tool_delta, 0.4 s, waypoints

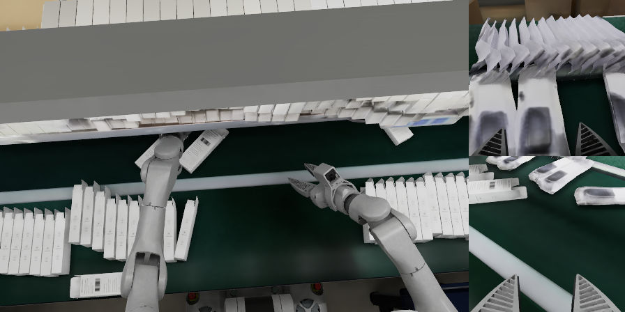R 182 1228 392, -44 71 55, 78 -1 63, 60. L -208 1268 660, -3 59 81, 100 -1 4, 78. Camera 1313, -1 94 35, 100 2 0

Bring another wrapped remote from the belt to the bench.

R500500500500500500502 L507498510501500500484
